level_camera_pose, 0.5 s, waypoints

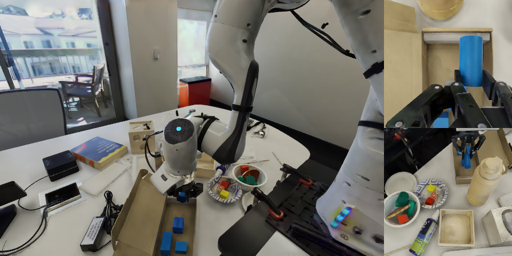R -19 521 476, 2 95 31, 100 0 -7, 31. Camera 631, 1 46 89, 100 -2 0
R495630369502595531600500493031

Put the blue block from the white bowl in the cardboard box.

R490645368503594534600499494000
